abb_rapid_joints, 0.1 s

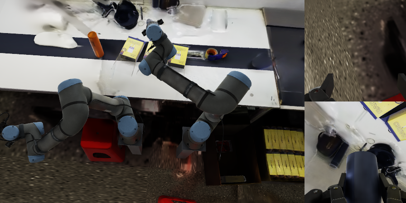R joints -36 -91 -94 -50 57 -175, 580 115 430, 72 8 -69, -45 81 -38, 47. L joints 24 -118 -100 -28 74 39, -99 943 111, 9 46 -88, 95 -31 -7, 88. Camera -328 45 1475, 37 3 -93, 8 -100 0
T_ROB_R: MoveAbsJ [-35.7,-91.1,-94.2,-50.1,57.0,-174.7], vmax, fine, tool0;
T_ROB_R: g_MoveTo 46.9;
T_ROB_L: MoveAbsJ [24.0,-117.6,-100.2,-28.5,74.4,39.2], vmax, fine, tool0;
T_ROB_L: g_MoveTo 87.6;

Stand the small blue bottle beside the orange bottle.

T_ROB_R: MoveAbsJ [-35.8,-96.6,-91.8,-46.2,60.4,-175.3], vmax, fine, tool0;
T_ROB_R: g_MoveTo 7.0;
